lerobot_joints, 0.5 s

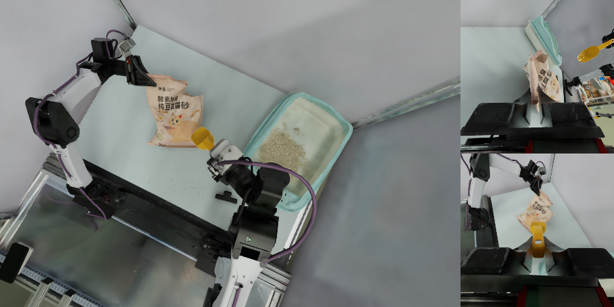R joints 9 91 107 -50 -55 -31, 353 -118 392, 34 88 -33, 94 -35 4, 21. L joints 14 138 106 -15 83 0, 519 269 146, 33 -94 -8, -63 -28 72, 11. Camera 313 -176 907, 11 4 -99, 44 -90 1
{"right_j1.pos": 8.9, "right_j2.pos": 91.0, "right_j3.pos": 106.9, "right_j4.pos": -50.3, "right_j5.pos": -54.8, "right_j6.pos": -31.2, "right_grip.pos": 24, "left_j1.pos": 14.2, "left_j2.pos": 137.6, "left_j3.pos": 106.3, "left_j4.pos": -15.2, "left_j5.pos": 83.2, "left_j6.pos": -0.4, "left_grip.pos": 13}

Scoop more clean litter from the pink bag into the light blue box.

{"right_j1.pos": 8.9, "right_j2.pos": 91.0, "right_j3.pos": 106.9, "right_j4.pos": -50.3, "right_j5.pos": -54.8, "right_j6.pos": -31.2, "right_grip.pos": 0, "left_j1.pos": 9.9, "left_j2.pos": 123.9, "left_j3.pos": 103.8, "left_j4.pos": -40.3, "left_j5.pos": 82.4, "left_j6.pos": 35.6, "left_grip.pos": 0}
